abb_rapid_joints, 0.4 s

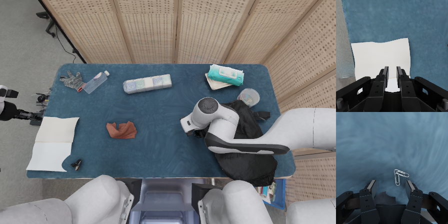R joints 111 -49 -107 -151 -79 133 -91, 364 -129 22, -1 0 -100, 90 44 -1, 52. L joints 44 2 10 -133 -14 131 20, 316 632 183, 11 -14 -98, -4 -99 14, 16. Camera 134 2 851, 36 2 -93, 8 -100 0
T_ROB_R: MoveAbsJ [110.6,-48.8,-106.9,-150.6,-78.9,132.8,-91.1], vmax, fine, tool0;
T_ROB_R: g_MoveTo 52.1;
T_ROB_L: MoveAbsJ [44.1,1.5,10.0,-133.4,-13.6,131.1,20.2], vmax, fine, tool0;
T_ROB_L: g_MoveTo 15.8;

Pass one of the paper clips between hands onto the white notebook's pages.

T_ROB_R: MoveAbsJ [112.6,-49.3,-108.3,-148.7,-79.3,132.7,-91.0], vmax, fine, tool0;
T_ROB_R: g_MoveTo 52.3;
